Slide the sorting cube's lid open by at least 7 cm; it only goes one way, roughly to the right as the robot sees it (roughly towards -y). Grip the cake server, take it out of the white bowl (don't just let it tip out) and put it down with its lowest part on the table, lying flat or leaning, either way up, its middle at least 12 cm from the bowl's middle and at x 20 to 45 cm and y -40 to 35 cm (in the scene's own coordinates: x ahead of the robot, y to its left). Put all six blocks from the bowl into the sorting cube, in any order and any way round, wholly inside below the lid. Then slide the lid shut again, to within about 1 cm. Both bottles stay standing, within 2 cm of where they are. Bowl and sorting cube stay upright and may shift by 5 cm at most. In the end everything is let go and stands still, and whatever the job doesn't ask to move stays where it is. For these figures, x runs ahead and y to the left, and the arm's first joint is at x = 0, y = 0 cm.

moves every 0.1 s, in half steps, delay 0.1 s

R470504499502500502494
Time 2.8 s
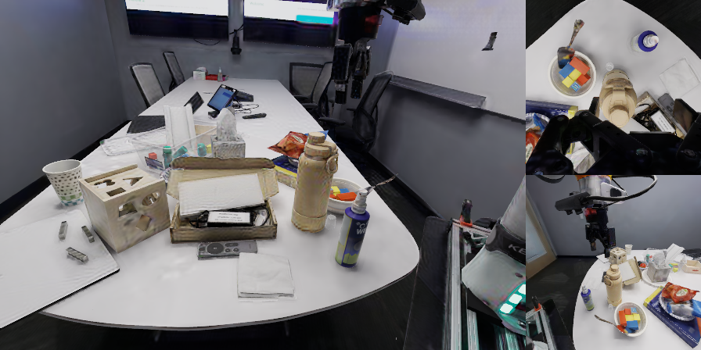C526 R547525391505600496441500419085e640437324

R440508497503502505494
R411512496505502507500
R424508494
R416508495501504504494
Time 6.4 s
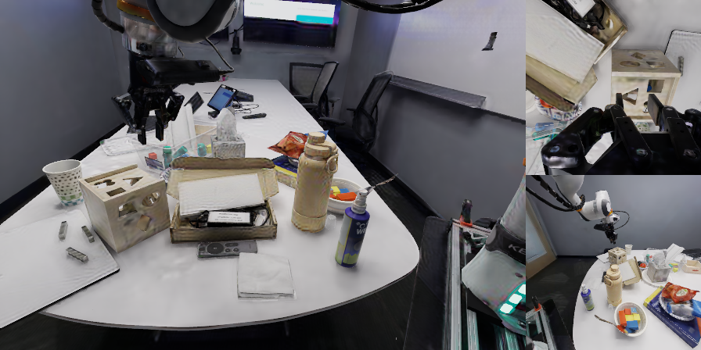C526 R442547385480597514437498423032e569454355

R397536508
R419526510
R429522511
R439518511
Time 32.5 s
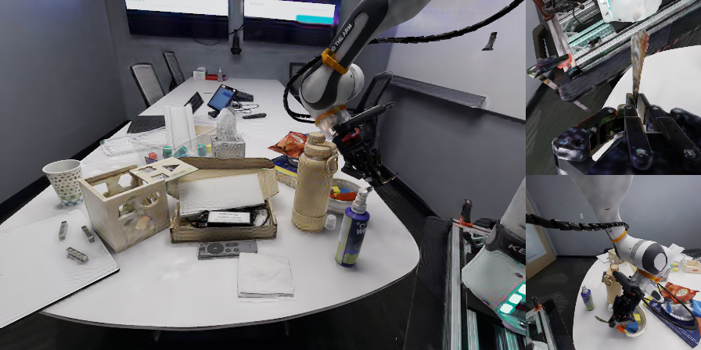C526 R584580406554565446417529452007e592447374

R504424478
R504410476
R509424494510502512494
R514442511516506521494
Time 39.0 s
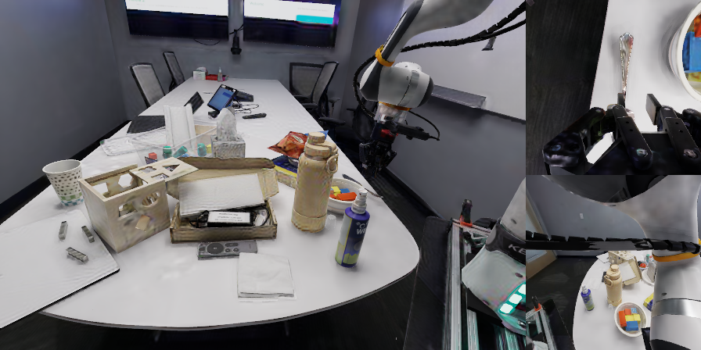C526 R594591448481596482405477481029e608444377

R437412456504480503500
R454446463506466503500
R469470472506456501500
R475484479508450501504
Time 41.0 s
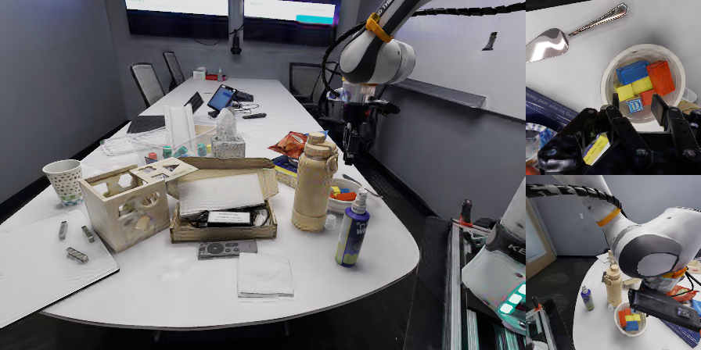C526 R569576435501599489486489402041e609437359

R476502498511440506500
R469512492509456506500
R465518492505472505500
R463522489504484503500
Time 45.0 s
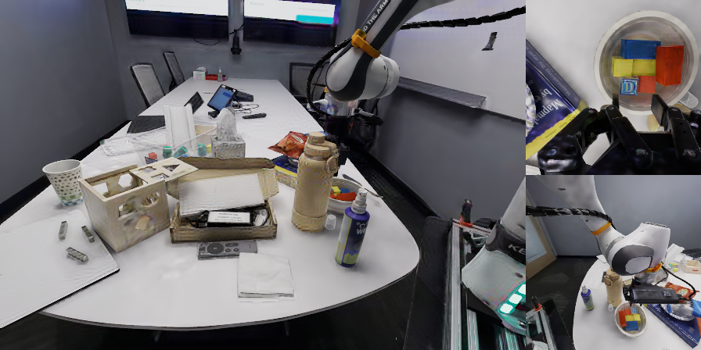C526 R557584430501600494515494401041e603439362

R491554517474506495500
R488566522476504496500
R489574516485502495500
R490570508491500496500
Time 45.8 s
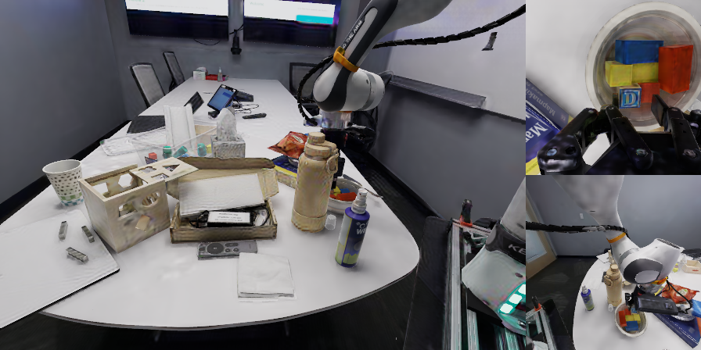C526 R557595429503598480512480403041e596445372

R492530513
R492530511
R492532513
R495528507
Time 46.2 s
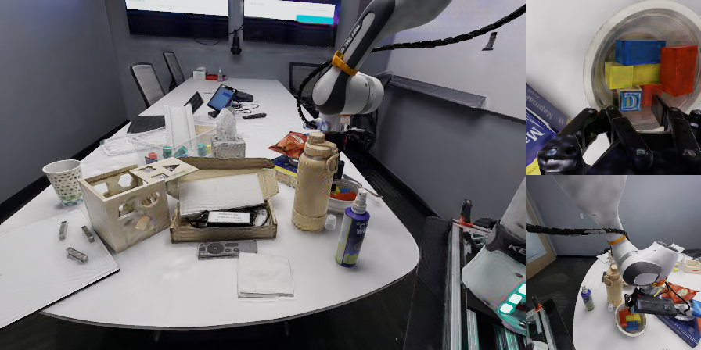C526 R557597429503598480512480403041e595445373

R500524502
R500520502
R499518504
R497516506
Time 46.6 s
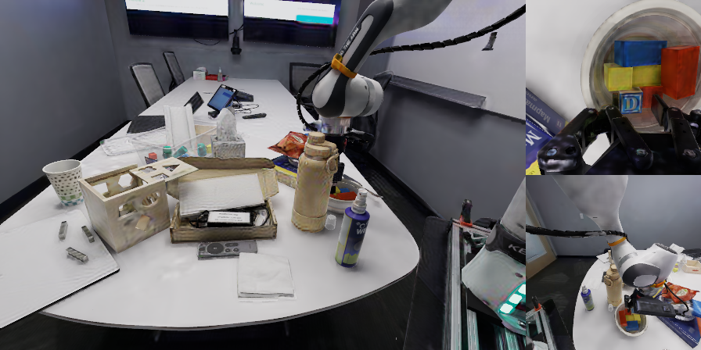C526 R557598429503598480512479403041e595446374

R497516506
R497516506
R497516506
R497514504
R497512504
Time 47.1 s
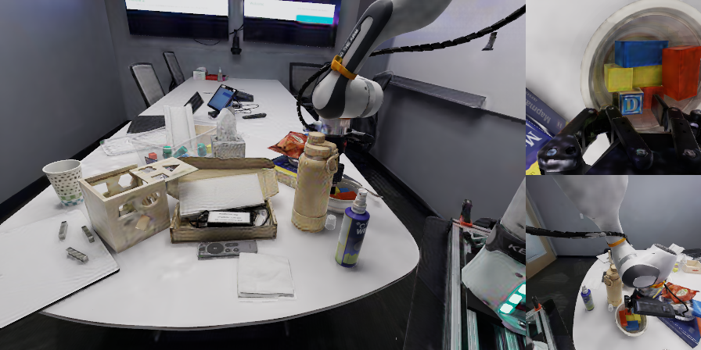C526 R557599429503598480512480403041e595446374

R499506504
hold
hold
hold
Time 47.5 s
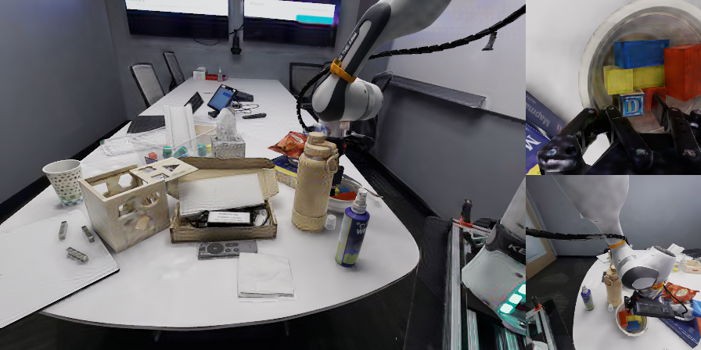C526 R557600429503598481512480403041e594447375

hold
hold
hold
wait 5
R500500498498500500460
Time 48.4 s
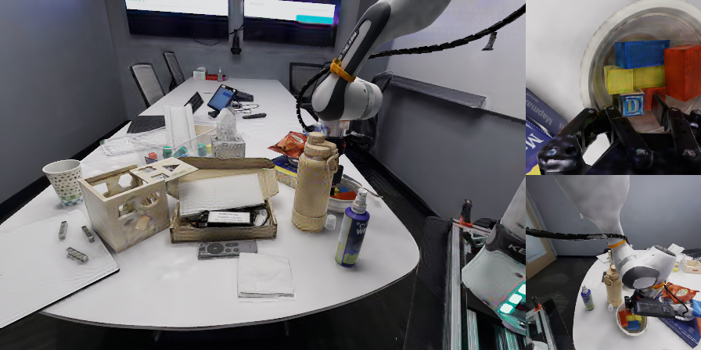C526 R557600430502598481512481403041e594447375

R500500498498500500460
R500500498498500500463
R501500494498500500471
R501500494498500500472
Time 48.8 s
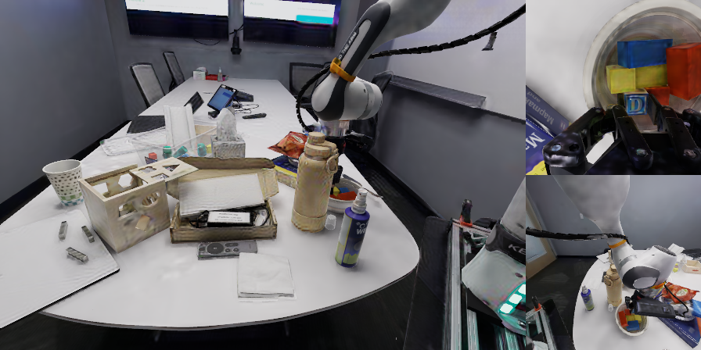C526 R557600430502598481512481403029e594447375

R501500494498500500472
R501500494
R501500496
hold
hold
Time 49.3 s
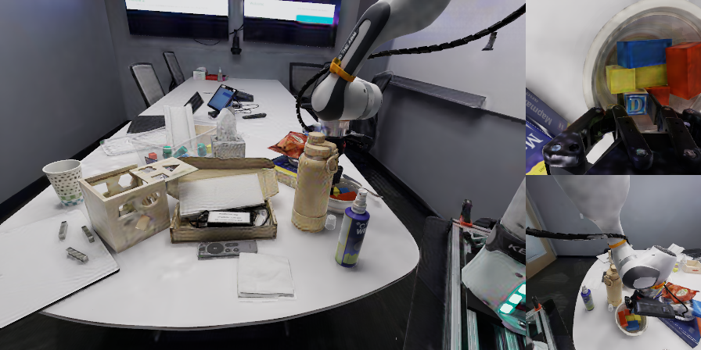C526 R557600429502598480512480403029e594447375

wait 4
R504474501
R506446501
R505418507
R502396511
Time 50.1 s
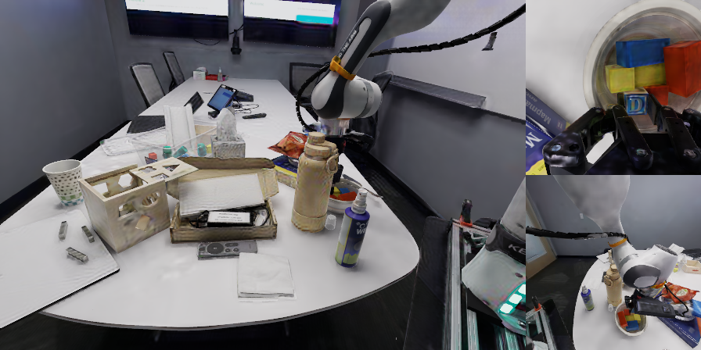C526 R557598429503598479512479403029e595446374

R499370516508498501490
R499352518510498500490
R491340517513500498490
R483332513513502498490
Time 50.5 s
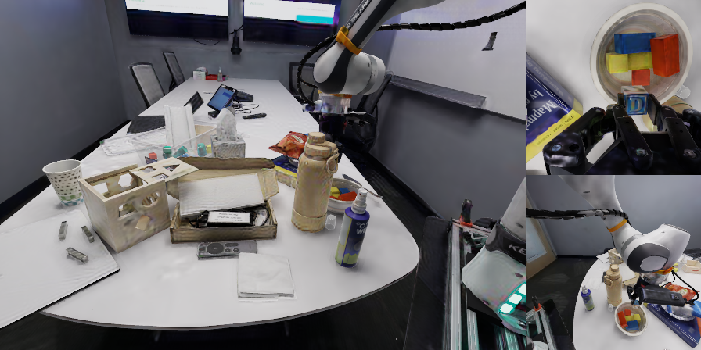C526 R554582431501598480514480403029e601441366

R464336506513504498490
R448344497513504498490
R422364484515502497490
R403380476515502497490
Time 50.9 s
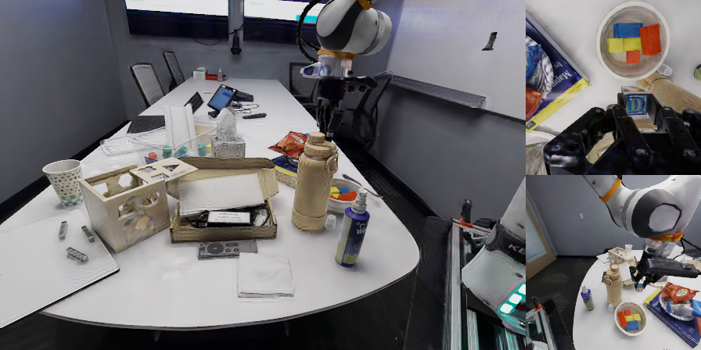C526 R548558433499599483515484402029e607436356

R401412472517502497490
R407438473519504497490
R417456477521504498490
R442472485519504497490
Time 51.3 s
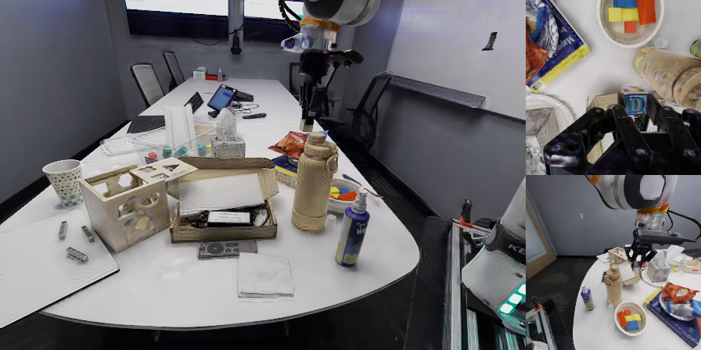C526 R532545428498599490517490402029e608435351

R439478487518504499490
R429482487520504502490
R418484483520504504490
R429488487518504503490
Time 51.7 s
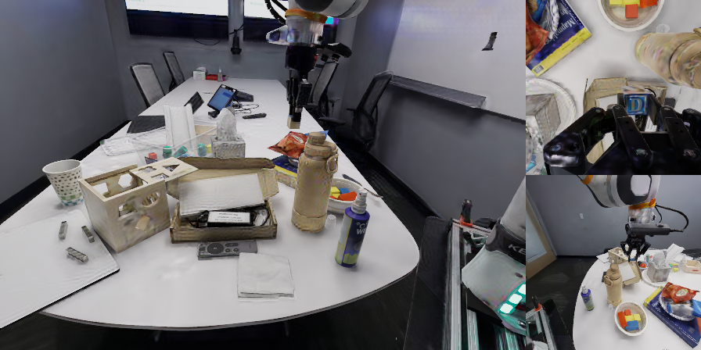C526 R523542424498600495517495402029e607435350

R423494486518504503490
R419500489518504501490
R407502485518504501490
R419504489516504503490
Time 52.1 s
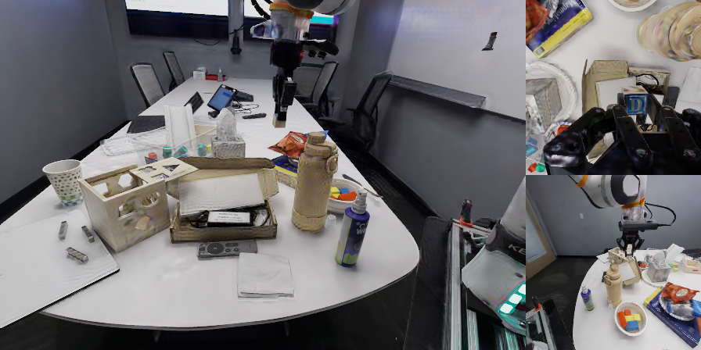C526 R513541419497600500518501402029e605435349

R415504488516504503490
R413502488516506503490
R403500484515506505490
R417500489513504504490
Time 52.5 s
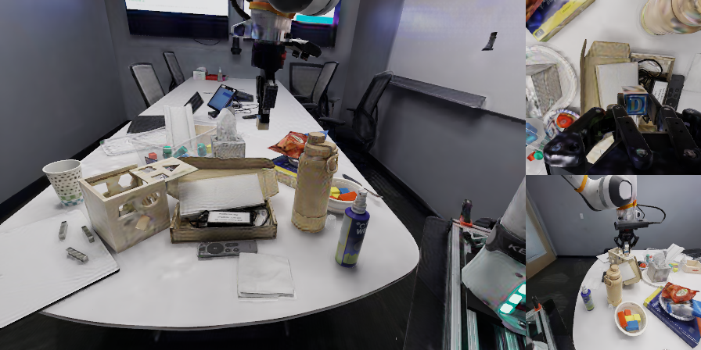C526 R502541415496600505518505402029e600437351

R413502486515504505490
R409502487515504505490
R398500481517504505490
R411500486513504504490
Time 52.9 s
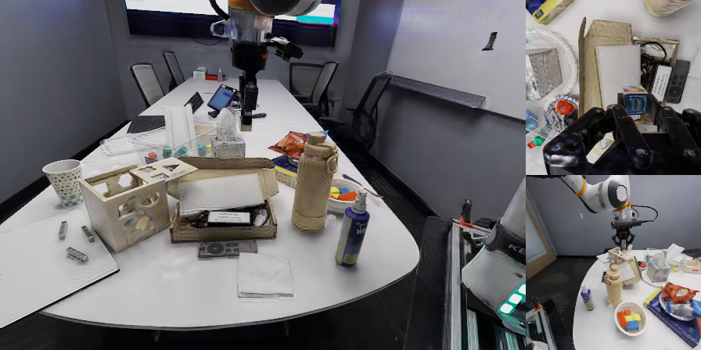C526 R491541411496600509518509402029e595438353

R410500483515504505490
R406502483515504505490
R398500479515504505490
R412500482513504504490
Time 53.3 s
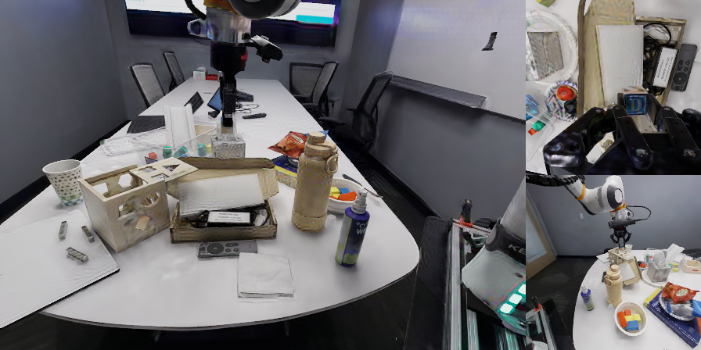C526 R480542407494599513518514403029e590441355

R410500481513504504490
R408500481515504505490
R398498477515504505490
R415498478514504503490
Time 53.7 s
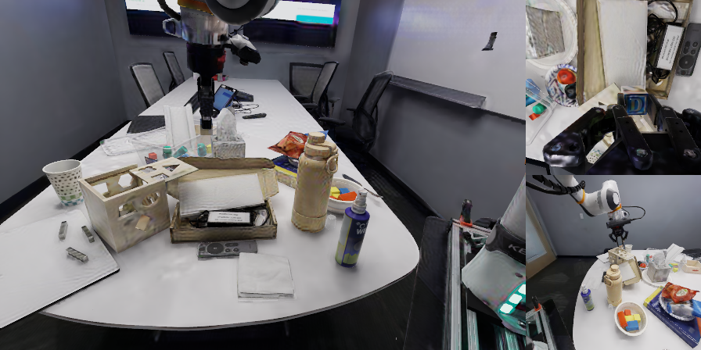C526 R468542403492598517519518403029e583444356

R413500478514504503490
R409500477516504503490
R399500475518502503490
R415500478516502503490
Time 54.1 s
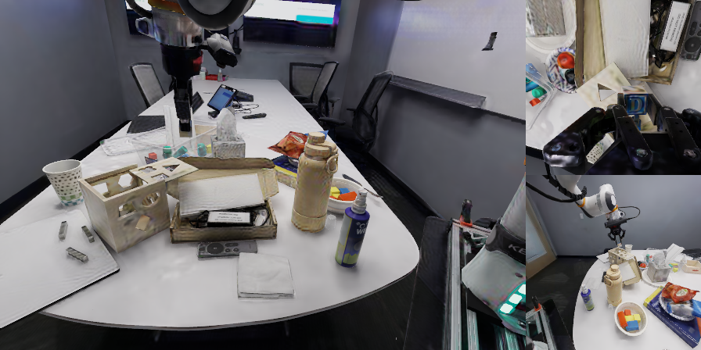C526 R457542399491597521519523404029e576449357

R413508478515504505490
R408512479515504505490
R400516478517504505490
R416514483517504505490
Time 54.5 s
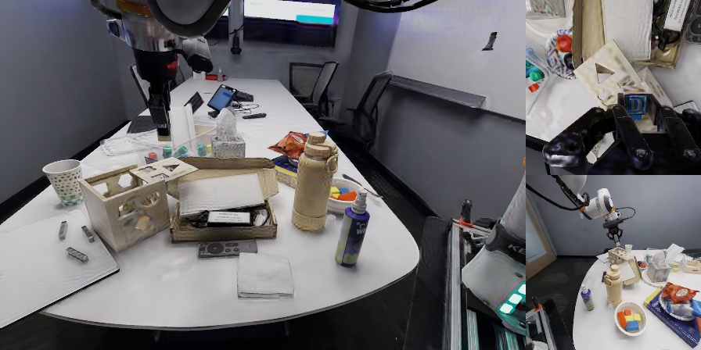C526 R446544395490596525519527406029e568455357

R414524482515504505490
R413534484512504502490
R410538483510504502490
R419532487509504504490
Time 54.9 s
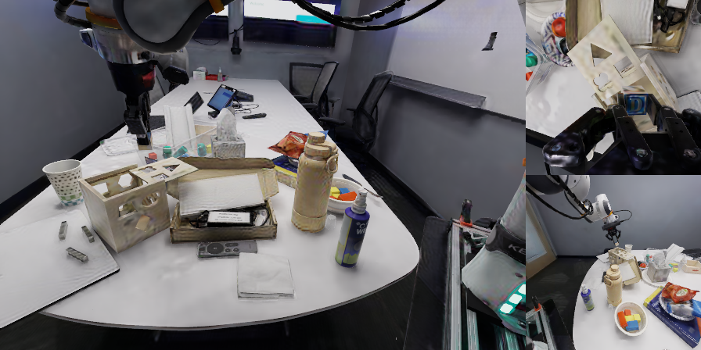C526 R437549391490596527520529406028e560462356

R426534491511504504490
R436530492511504504490
R444526494511504504490
R450522493511504504490
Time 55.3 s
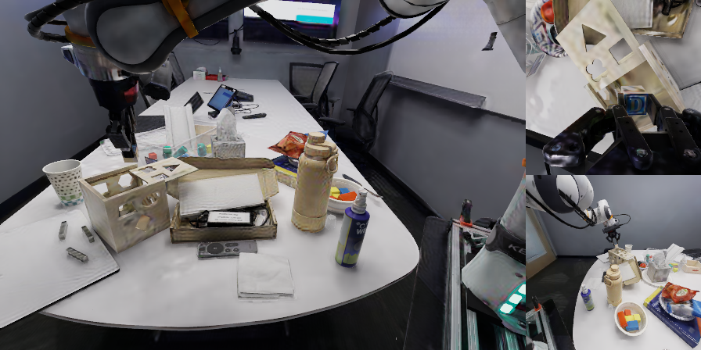C526 R429556389490596527520529406028e553472356

R456516494511504504490
R460510495511504504490
R464506495511504504490
R467504494511504504490
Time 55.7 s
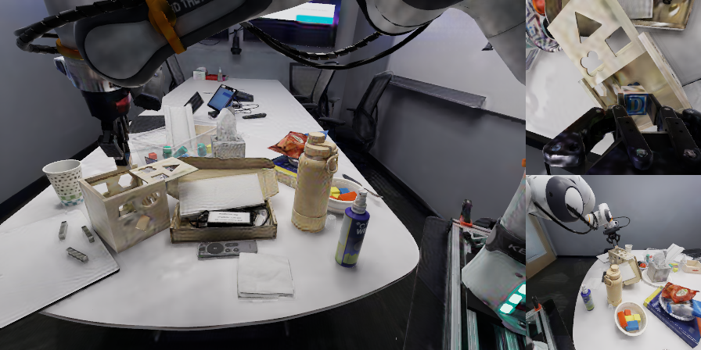C526 R425560388490596527520528406028e550477356

R469504494511504504490
R470504495511504504490
R472502495514504503490
R476498496514504503490
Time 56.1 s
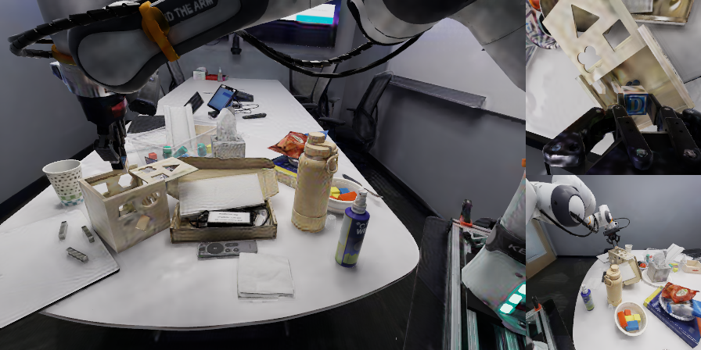C526 R423562387490596527519528406028e548481356

R478492496513504504490
R482490497511504504490
R484488497511504504490
R484488497511502504490
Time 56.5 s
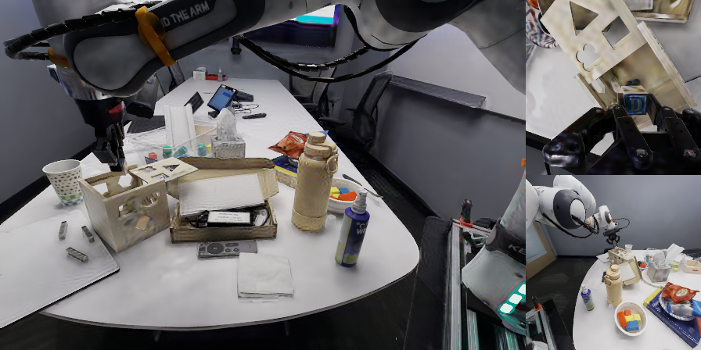C526 R422563387490596527519529406028e547483355

R487492496509502504490
R491496496506502501490
R496500499
R499500504
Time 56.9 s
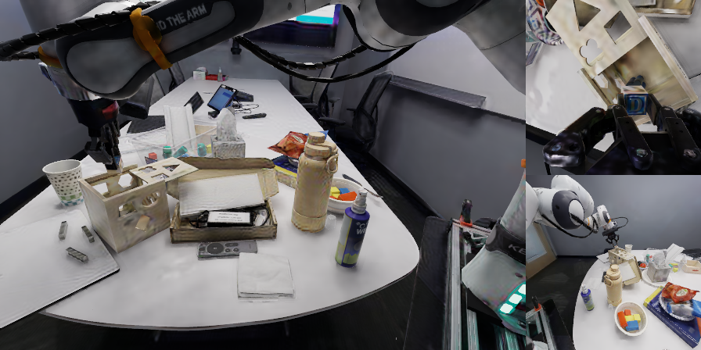C526 R420561386489594532517533407028e546483353

R501502506
R501500504
hold
hold
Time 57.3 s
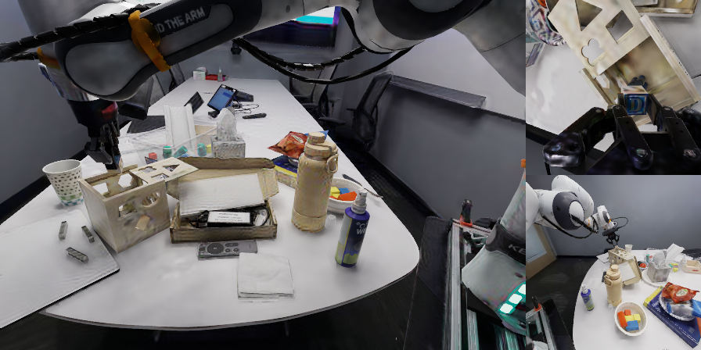C526 R420561387489594532517534407028e546484353

hold
R494528509
R486554520498498502490
R482576529
R479588535
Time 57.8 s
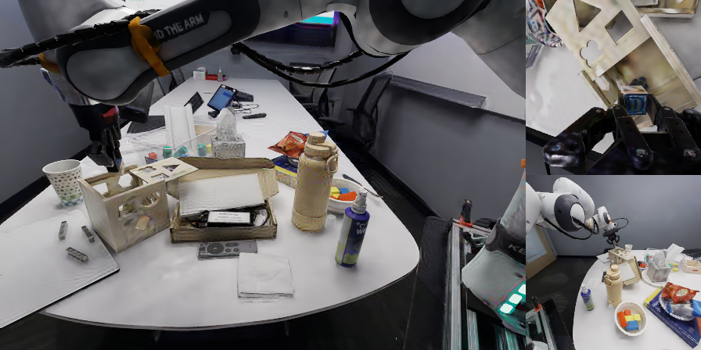C526 R420565388490594532517533407028e545487353

R475588534499496504490
R473584534499494506490
R472574529501494506490
R473564528501494506490
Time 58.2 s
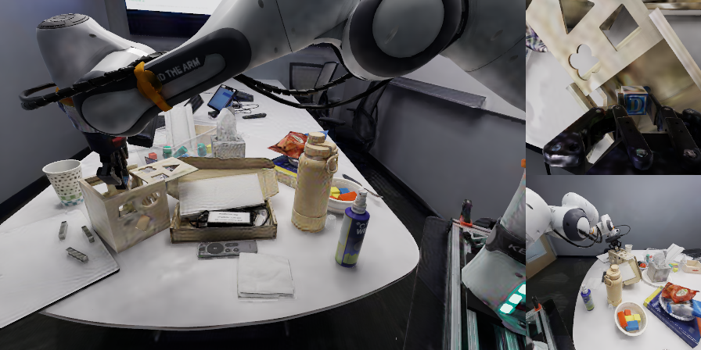C526 R420578393491594532516533407028e543496355

R476546522501494504490
R476536518501492504490
R477528516501492504490
R479522514501494504490
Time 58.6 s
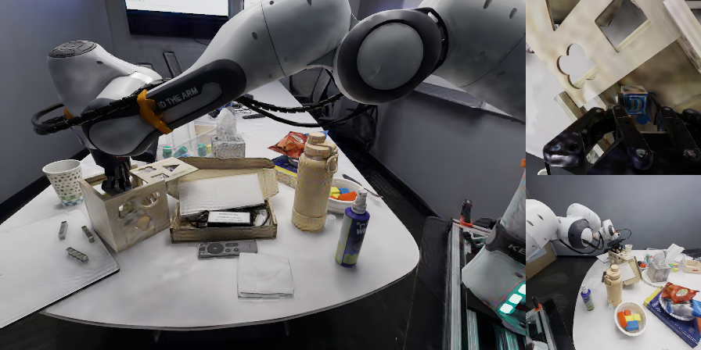C526 R418587395491594532516533407028e541504356

R481520513499494504490
R486518512499494504490
R488518512500494502490
R488516510e498536500
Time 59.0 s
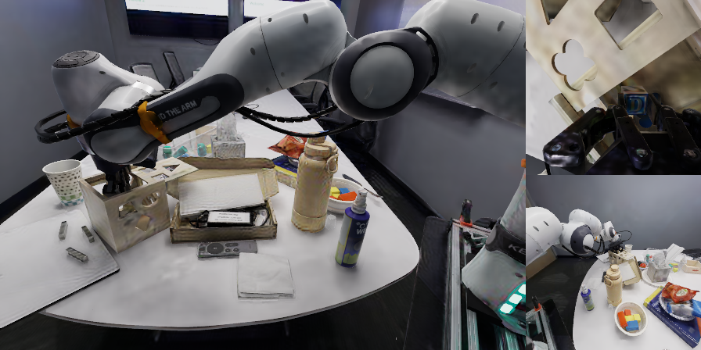C526 R417590397490594532516533407028e541509356

R495510507
R502506500
R501500494
R501498492
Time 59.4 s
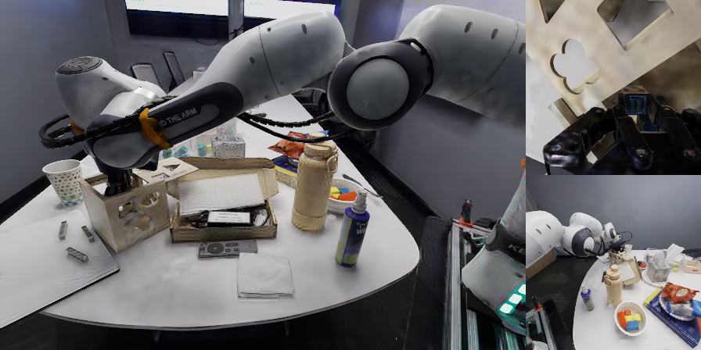C526 R417592398489594533516534407028e541511356

R501498494
R503496494
R503496494
R503496494
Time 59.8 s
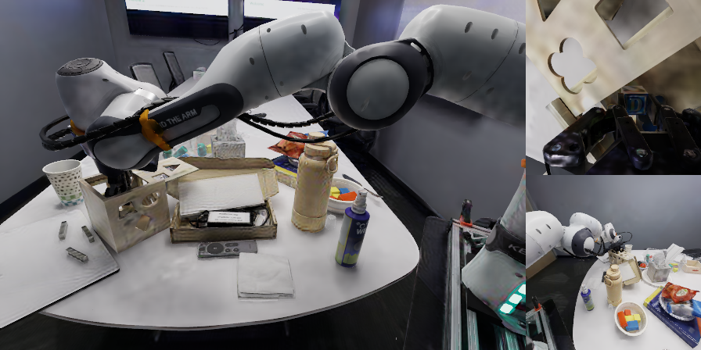C526 R416592398489594533516534407028e541511356

R505498495
R511504496
R513512494
R511518494
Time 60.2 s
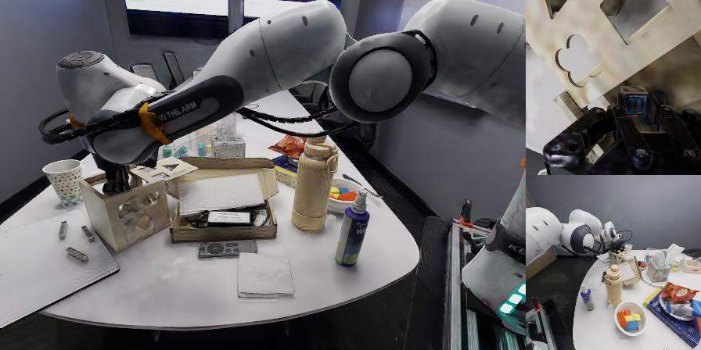C526 R416589398487594532517534407028e541509356

R509516496
R503510496
hold
hold
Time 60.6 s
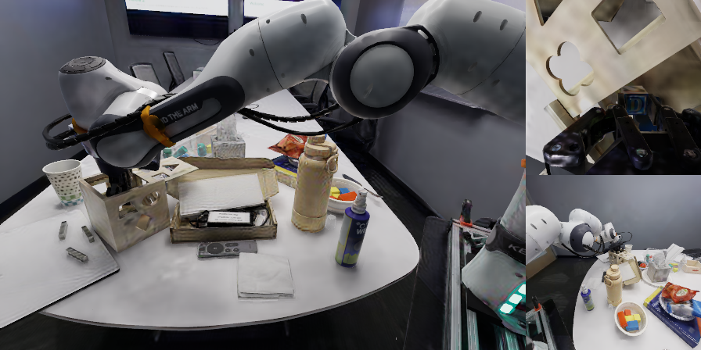C526 R417592397488594532518533407028e541507356

hold
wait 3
R498500500500500500514
R498500500500500500508
R498500500500500500508
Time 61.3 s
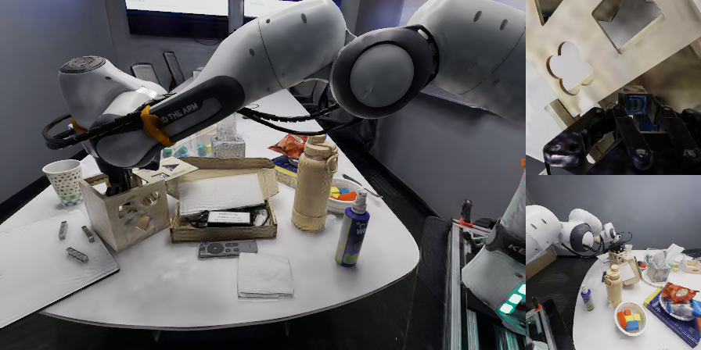C526 R417592397488594532518533407032e541507356

hold
hold
hold
R500504500
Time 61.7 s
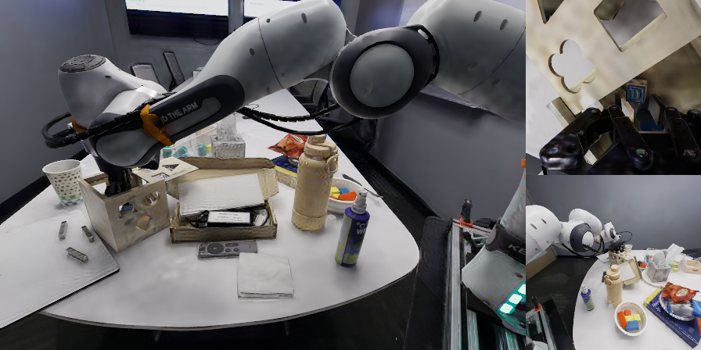C526 R417591397488594532518533407036e541507356

R500504500
R500504500
R500504500
R509466485
R520428471
R526392460
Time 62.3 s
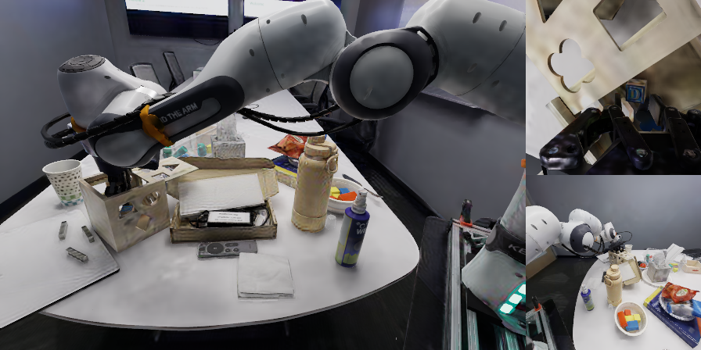C526 R416590397488594532518533408036e541506356

R535368454
R553356465
R571356478499506496500
R594360497499506496500
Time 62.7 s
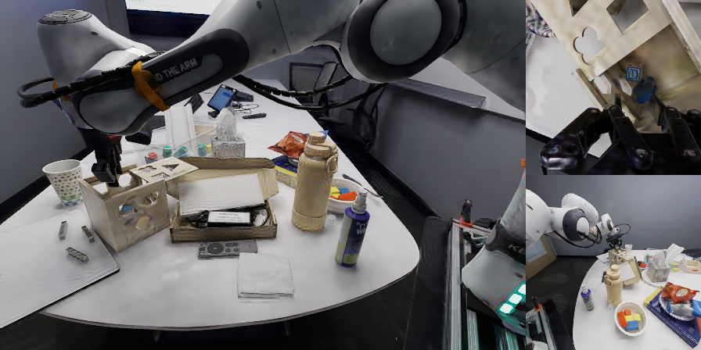C526 R416572392486594532519534408036e544493354

R612364510499506496500
R636380521499506496500
R621422514497504495500
R634434514
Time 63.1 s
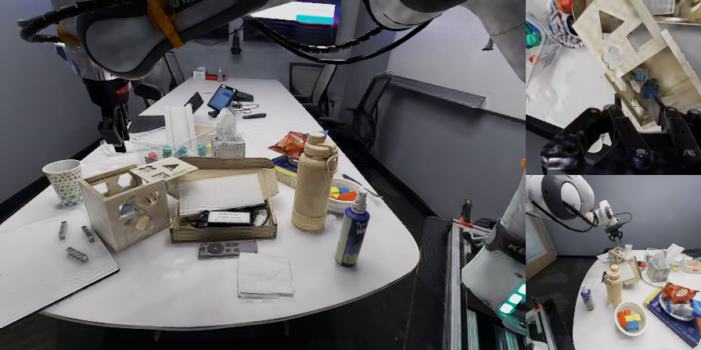C526 R425552395486593533518535408036e551475355

R632458512494500497500
R632470514492498497500
R633476516490498498500
R610484508492498499500
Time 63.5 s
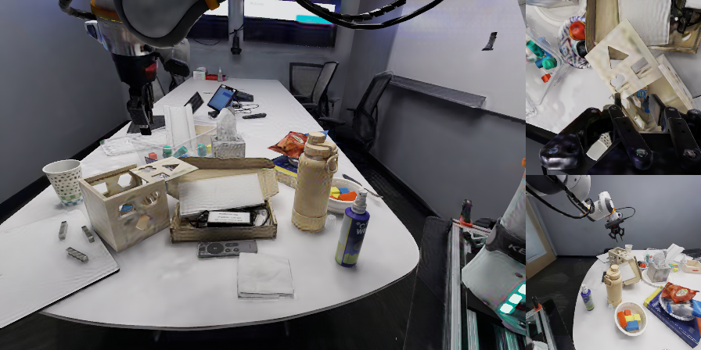C526 R439544399489595531517532407036e562461356

R610490508494498499500
R610496508494498501500
R618500509494498501500
R602500509
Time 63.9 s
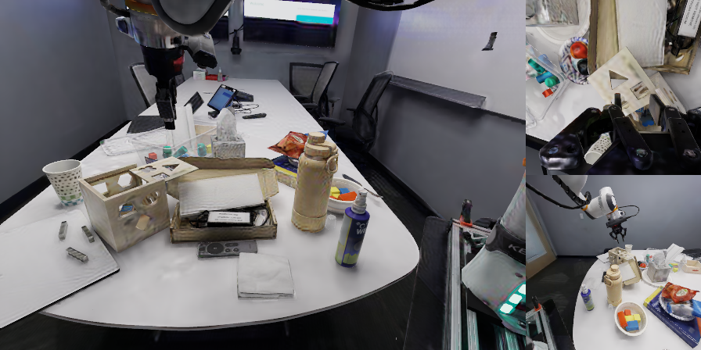C526 R451542403491596528517529406036e570453356

R608500510496498501500
R610498510496496501500
R620500512494496501500
R602498509
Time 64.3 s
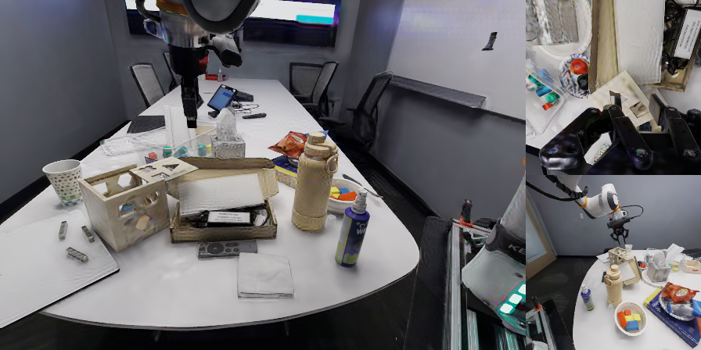C526 R462542407492597525518526405036e578447356

R606498509
R608500510496498501500
R618502513
R602500511
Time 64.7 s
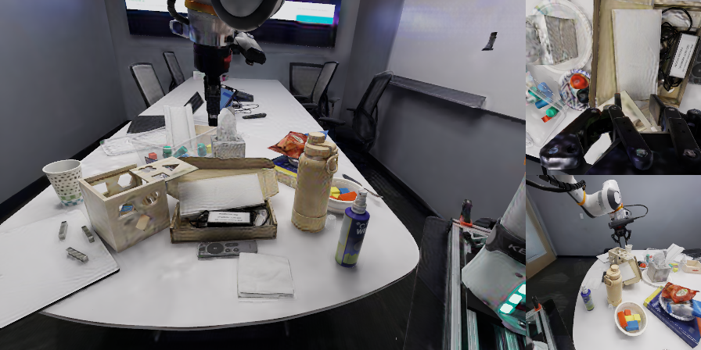C526 R474541410493597522519523405036e586443355

R605500513498500502500
R609500514
R617502517496500501500
R601502512
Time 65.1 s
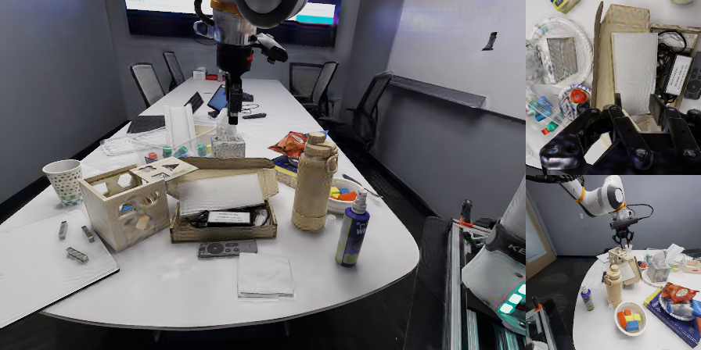C526 R486541414494598520519520404036e593439353

R603502513
R607502514497500504500
R615502515497500504500
R599502512
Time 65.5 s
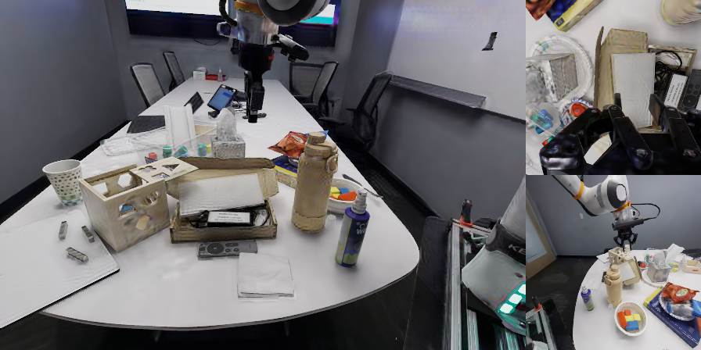C526 R497541418495598517519518403036e599437351

R601502512498500502500
R606504511
R613504515498498502500
R600504510
